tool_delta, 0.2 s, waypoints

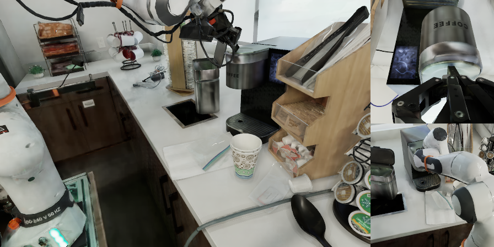R 155 145 755, 55 75 36, -56 1 83, 0. Camera 488, -5 49 87, 100 10 0

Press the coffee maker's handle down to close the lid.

R514503494501499502500
